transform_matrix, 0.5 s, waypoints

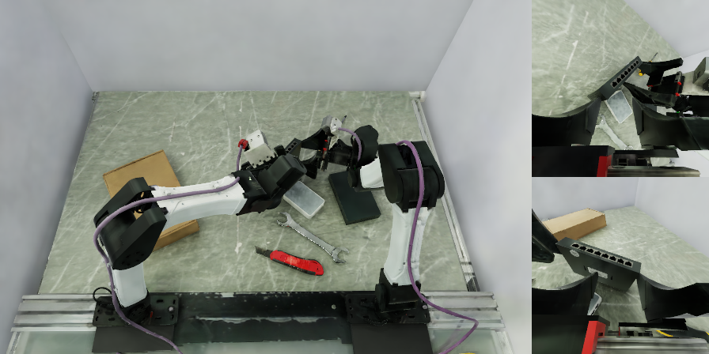R 417 -106 89, 29 96 -5, 96 -29 -5, 77. L 325 -46 137, 84 -7 -53, 23 -85 47, 64. Camera -189 2 958, 52 -1 -85, -1 -100 1
right matrix: 0.058 0.956 0.289 0.417 0.032 -0.291 0.956 -0.106 0.998 -0.046 -0.047 0.089; gripper: 0.077
left matrix: 0.488 0.225 0.843 0.325 0.519 -0.852 -0.073 -0.046 0.701 0.474 -0.533 0.137; gripper: 0.064

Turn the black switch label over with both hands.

right matrix: -0.011 0.976 0.218 0.404 0.010 -0.218 0.976 -0.102 1.000 0.013 -0.007 0.074; gripper: 0.075
left matrix: 0.453 0.259 0.853 0.334 0.503 -0.864 -0.005 -0.031 0.736 0.431 -0.522 0.101; gripper: 0.063
